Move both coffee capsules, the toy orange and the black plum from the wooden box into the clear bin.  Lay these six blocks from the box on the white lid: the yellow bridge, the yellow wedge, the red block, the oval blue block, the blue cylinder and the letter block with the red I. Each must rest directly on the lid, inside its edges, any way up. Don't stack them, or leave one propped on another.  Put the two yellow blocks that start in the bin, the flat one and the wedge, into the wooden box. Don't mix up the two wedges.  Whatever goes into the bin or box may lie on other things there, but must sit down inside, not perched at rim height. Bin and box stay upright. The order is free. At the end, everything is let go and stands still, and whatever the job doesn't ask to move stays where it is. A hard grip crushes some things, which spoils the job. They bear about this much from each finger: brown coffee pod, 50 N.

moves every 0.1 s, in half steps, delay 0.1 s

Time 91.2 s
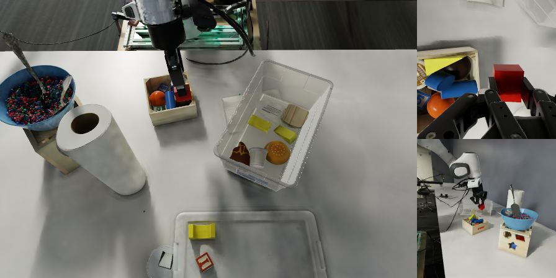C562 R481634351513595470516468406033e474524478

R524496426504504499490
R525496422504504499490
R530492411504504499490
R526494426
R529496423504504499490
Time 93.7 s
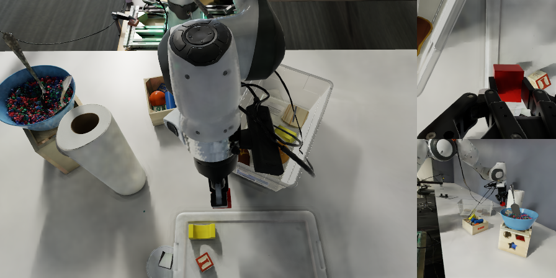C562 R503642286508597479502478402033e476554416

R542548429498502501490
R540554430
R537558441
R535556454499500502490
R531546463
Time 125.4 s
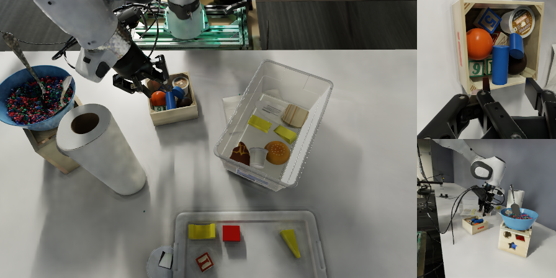C562 R463643360533594510593466517048e467527458

hold
hold
hold
hold
hold
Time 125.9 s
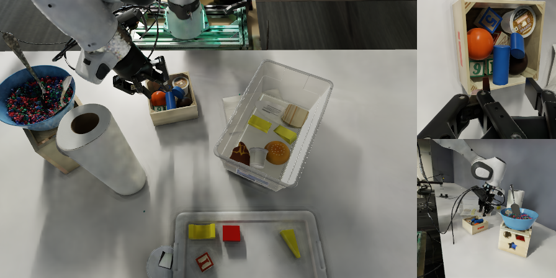C562 R463644360533594510592466517048e467527457

hold
R508514502497500503512
R515530506495502505512
R521550508495502505496
R521564508495504503487
R519556507495504503487
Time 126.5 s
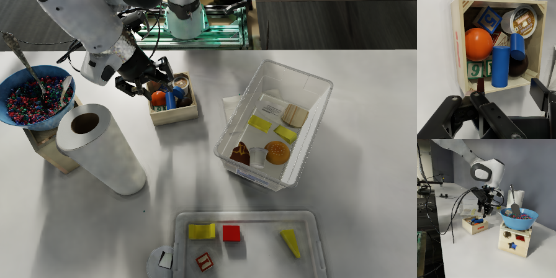C562 R465648361532594510593467518048e467527456

R516552502496504501500
R515542500494504500500
R515536498494504500500
R515532498494504500500
R515528498494504500500
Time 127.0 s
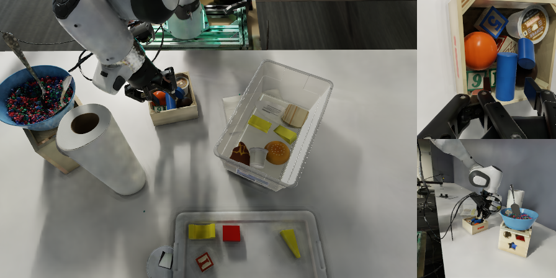C562 R467655362531594511593468518046e467528454

R515526498494504498500
R513522499494506498500
R513522499494506498500
R513522499494506498500
R513520499494504500500
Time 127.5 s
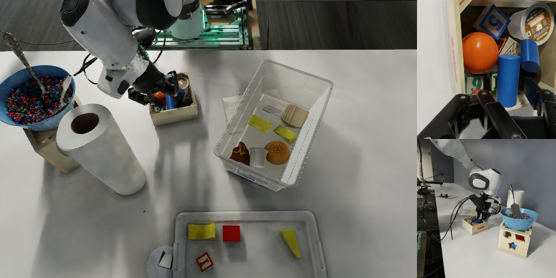C562 R468658362531594511593467517046e467529452

R511516497494504500500
R509510496494504500500
R507508498494504498500
R507506498494506498500
R507506498494506498500
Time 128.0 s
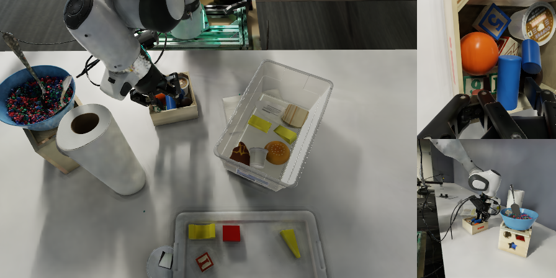C562 R468659362531594511593467517046e467529452

R504506499494504498500
R503504503
hold
R499498504
R497498503
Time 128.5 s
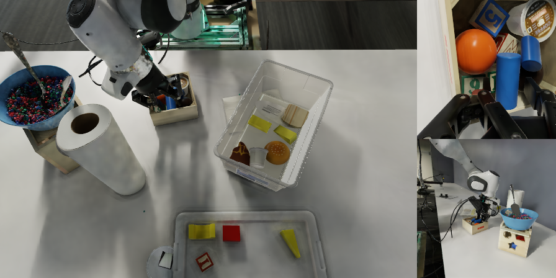C562 R469660361532595508593467516046e467529452

R497498505
R497498503
R497498503
hold
hold
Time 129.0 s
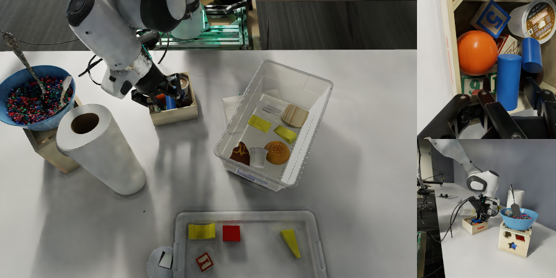C562 R469660362532595508593467517046e467529452

hold
hold
R500498500500500500460
R500498500500500500460
R500498500500500500460
R500498500500500500467
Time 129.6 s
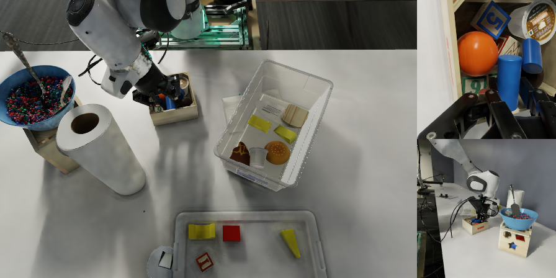C562 R469660362532595508593467516029e467528452

R500498500500500500474
R500498500500500500474
R500498500500500500474
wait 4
R498488499
R496476501
R492452500
R487430503
